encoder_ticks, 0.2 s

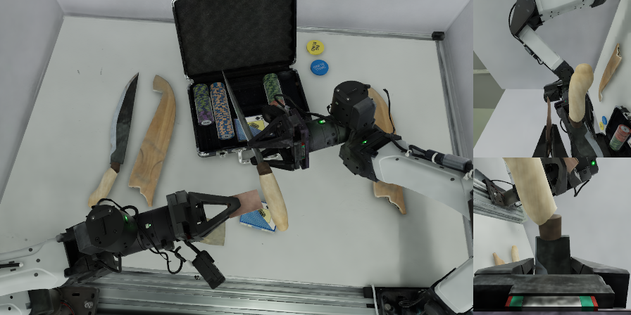R joints 34 104 60 33 -72 101, 262 -31 236, -28 96 -6, 35 16 92, 41. L joints -66 74 33 47 7 91, 146 14 292, 28 -96 8, 7 -6 -100, 4. Camera -5 7 851, 38 0 -92, 1 -100 0
2432,3233,2726,2421,1227,3202,41,1297,2892,2420,2577,2129,3089,4

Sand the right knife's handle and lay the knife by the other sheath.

2431,3235,2722,2413,1233,3198,27,1297,2892,2420,2577,2129,3089,0
